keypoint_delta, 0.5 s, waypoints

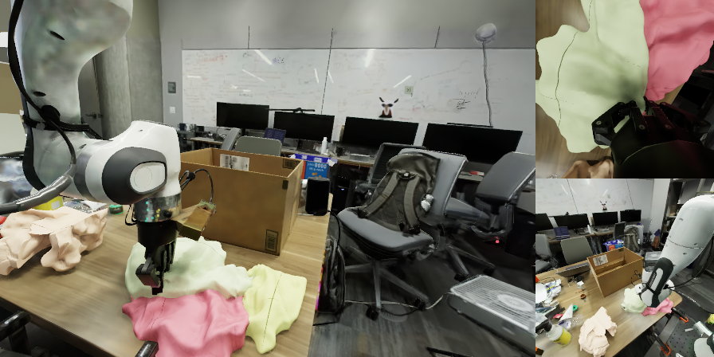R -207 365 407, 1 100 -2, 3 -2 -100, 15. Camera 412, 2 25 97, 100 -8 0

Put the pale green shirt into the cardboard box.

R500500503500500489499501519
